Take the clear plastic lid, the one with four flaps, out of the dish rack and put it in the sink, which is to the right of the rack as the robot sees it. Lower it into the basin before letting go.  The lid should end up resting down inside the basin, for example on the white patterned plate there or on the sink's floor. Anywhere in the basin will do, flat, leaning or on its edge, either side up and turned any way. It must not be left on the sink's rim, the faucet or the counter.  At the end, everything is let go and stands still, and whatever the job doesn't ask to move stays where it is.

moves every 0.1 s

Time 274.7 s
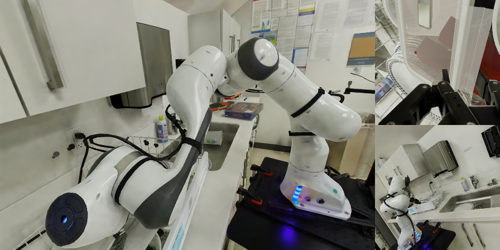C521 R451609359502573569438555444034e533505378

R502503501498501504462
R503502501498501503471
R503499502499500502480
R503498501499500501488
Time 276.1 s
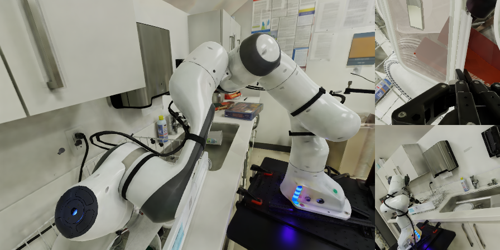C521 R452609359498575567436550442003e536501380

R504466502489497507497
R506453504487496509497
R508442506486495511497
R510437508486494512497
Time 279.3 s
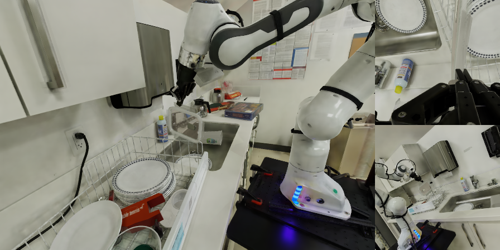C521 R486537420470588536437510423003e622468369

R494484496499492500497
R494484497500493500497
R494484496500493501497
R493484494500493501498
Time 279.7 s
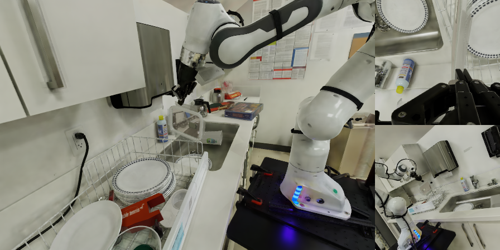C521 R487537422470589536437510423003e622468369

R492484492500493501497
R491484490500493500497
R490485489500493500497
R490485489500493500497
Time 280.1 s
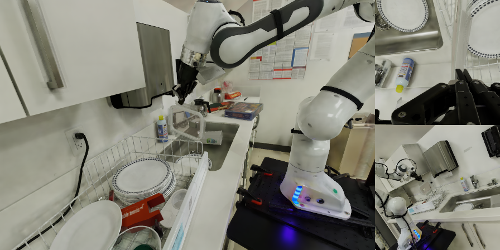C521 R487536421469588535439510422003e623469369

R490486491500494500497
R493489494500496500497
R496494497
R498499499
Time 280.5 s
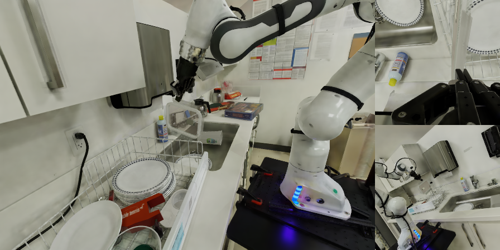C521 R485532419466588534442509419003e623469369

R500502500
R501503501
R501503501
hold
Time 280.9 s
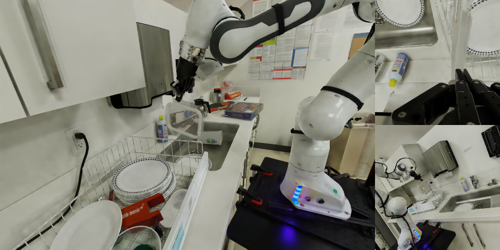C521 R485532420467588534442510419003e623468370

hold
hold
hold
hold
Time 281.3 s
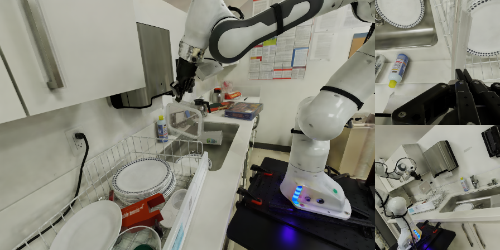C521 R485533420468589534442510419003e623468370

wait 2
R501498515498500500497
R502497530497499501498
R502497530497499501497
R502501536496498501497
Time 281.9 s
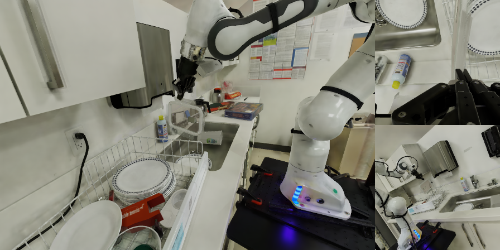C521 R486532427468589531442508419003e622468372

R500505537496498501497
R499507542496497501498
R496506534497498502498
R495511534497497503498
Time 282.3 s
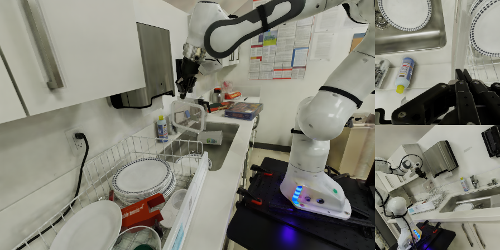C521 R488534438469591527443505418003e620467376

R495517535497497503498
R496522539497497503498
R496518532498498503498
R496523531498498503497
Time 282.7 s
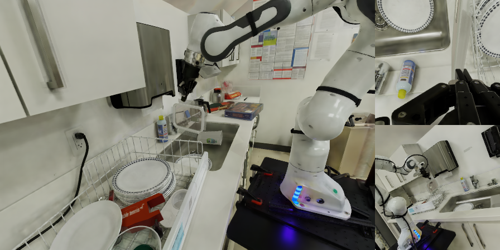C521 R489540448469592522444501417003e616465380

R496526530498498503498
R496531533497498504497
R497526527498498504498
R496529527498498503497
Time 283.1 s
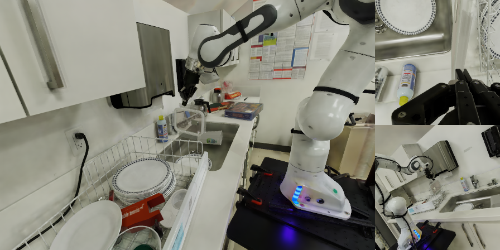C521 R489547456468593518445497416003e611464385

R494532525498498503497
R493536527498498503498
R492529522499499504498
R490532521499499503498
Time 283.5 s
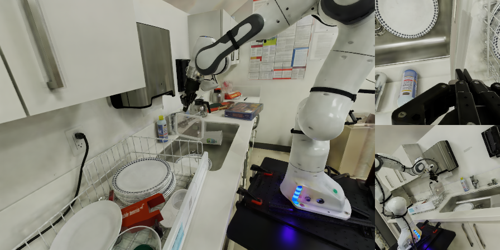C521 R489557463468594514446494416003e604464390

R488534520498498503498
R487538522497498504498
R488530520499498503498
R487532520499499503498
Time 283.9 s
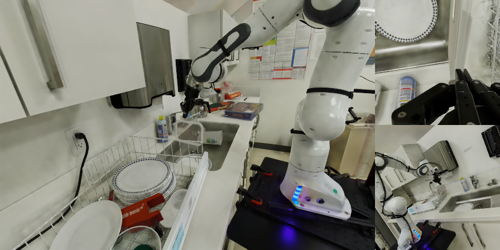C521 R488568468467594509448489415003e597465395

R485534519499499503498
R483539519498499503498
R486532517
R486535517500499502498
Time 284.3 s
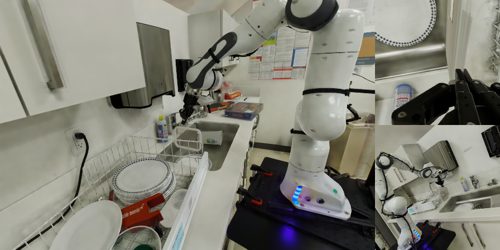C521 R485578471466594504449485415003e588466400

R485537516
R484542516501500503498
R487533514
R488536514502501502498
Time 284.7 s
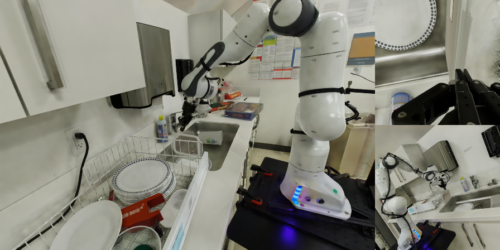C521 R482590473465594501450483415003e579470404

R488538513503501502498
R489540512503501502498
R492545515504501501498
R495547519504501501498
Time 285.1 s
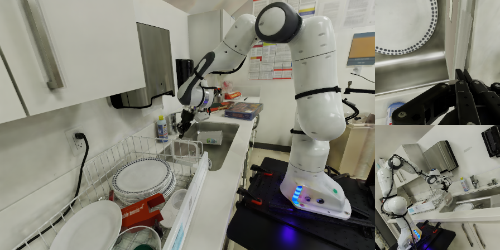C521 R479602474465594501451482415003e570474408

R497541520504501501498
R502540526503501501498
R506538529503501501498
R506529527503502502498
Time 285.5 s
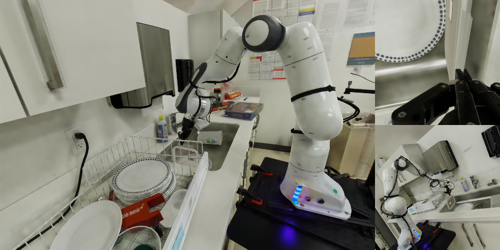C521 R480614478466594500451483414003e564480414

R511527531503502502498
R514526534504502502498
R518525539504502501498
R520524543504502501498
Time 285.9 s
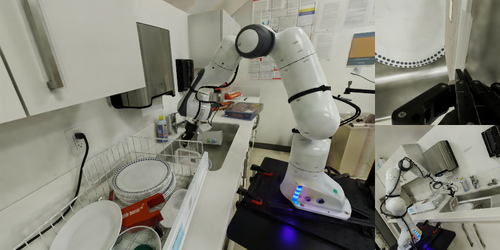C521 R484622486465594501451483415003e561484421

R521524545503501501498
R521524545503501501498
R516518534502501501498
R515522531
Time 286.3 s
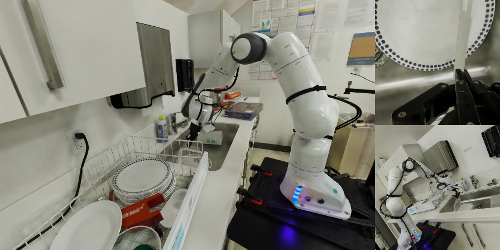C521 R490628498465594503451484414003e561489428

R514525529
R511521523
R512527524
R513531525
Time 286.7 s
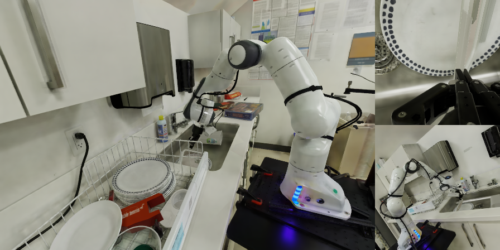C521 R494635504465594502451484414003e560494434

R510526520
R510531521
R509534520
R508537519
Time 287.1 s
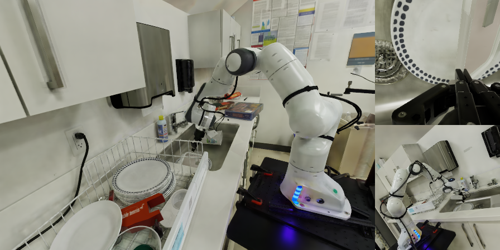C521 R497644508465594501452483414003e560501440

R507539518502502501498
R506536517503502501498
R505532515503502501498
R503523513503502501498
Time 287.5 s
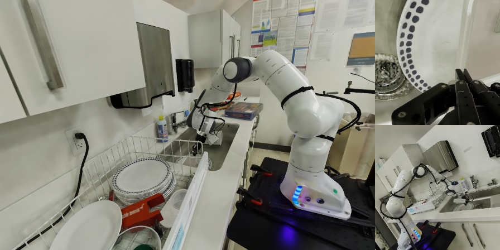C521 R499655511465594500452482414003e559509446

R503514511504503501498
R502506510504503501534
R502501508504502501534
R503498507503502500530
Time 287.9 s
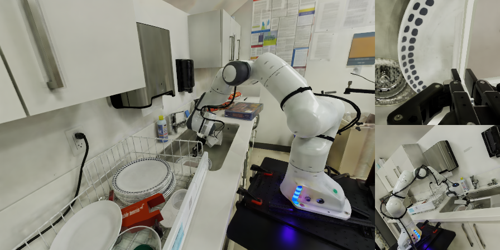C521 R498658512464593501452482414019e559512447

R504498507503502500522
R504498507503502500513
R505499506503502500500
R505499504502502500500
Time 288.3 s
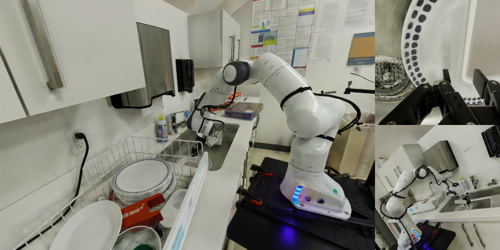C521 R498658513464593503451483414037e559512448

R504500502
R503500500
R502500498
R501499497
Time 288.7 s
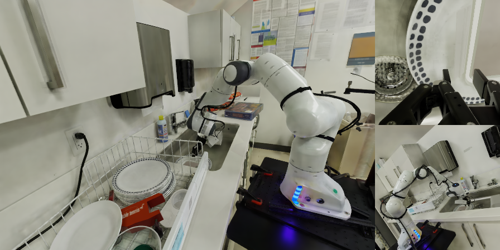C521 R499658514464593504450484415037e560512448

R501499497
R501499498
R501486499
R501474500
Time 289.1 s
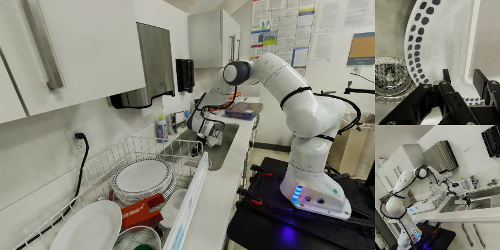C521 R499658514464593504450484415037e560511448

R501452499
R502434498
R503421495
R504414490497500498500
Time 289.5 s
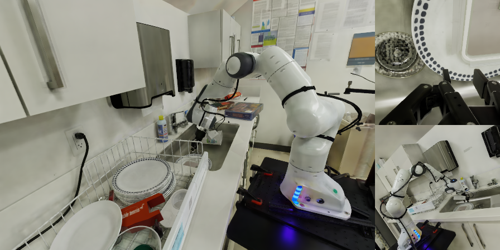C521 R498642517462592507451486414037e562503444

R505436487496500498500
R506460485496501498500
R508483485496501497500
R508497487496501497500
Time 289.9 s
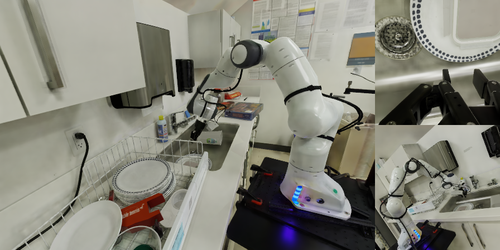C521 R498629516462592507451486414037e565493437

R506500490496501497500
R504499493496501498500
R501496495497501498500
R500495497
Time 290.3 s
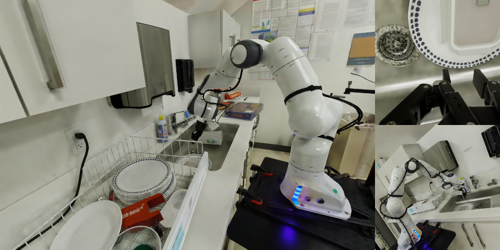C521 R499630514464593504450485415037e564493436

R499495498
R499497499
hold
hold
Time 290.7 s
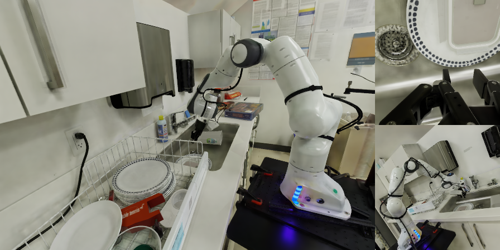C521 R499629513464593504450484415037e564492436

hold
hold
hold
hold
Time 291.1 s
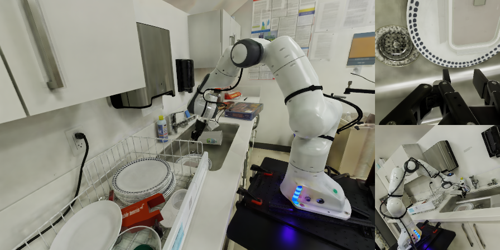C521 R499629513464593504450484415037e564492436

hold
hold
hold
hold
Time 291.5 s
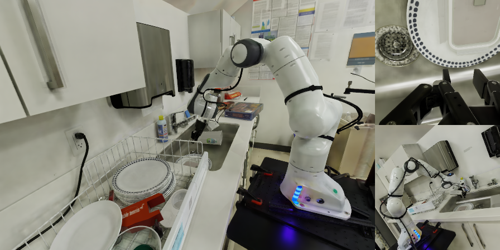C521 R499629513465593504450484415037e564492436

hold
hold
hold
hold
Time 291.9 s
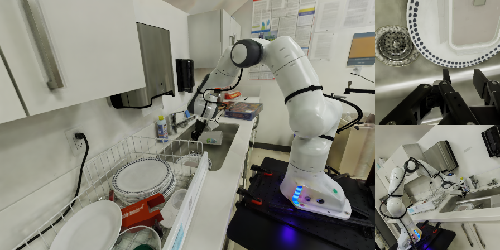C521 R499629513465593504450484415037e564492436

done
